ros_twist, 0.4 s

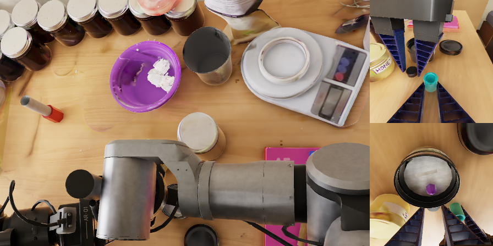R 207 88 18, 2 21 -98, -99 11 0, 32. L 165 114 13, 20 -92 -35, -98 -21 0, 22. Camera 163 -205 740, 26 30 -92, 9 -95 -28

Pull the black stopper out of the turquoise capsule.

right_twist: {linear: {x: 0.001, y: 0.000, z: 0.056}, angular: {x: 0.00, y: 0.00, z: 0.01}}
right_gripper: {position: 0.033}
left_twist: {linear: {x: 0.000, y: 0.000, z: 0.000}, angular: {x: 0.00, y: 0.00, z: 0.00}}
left_gripper: {position: 0.000}
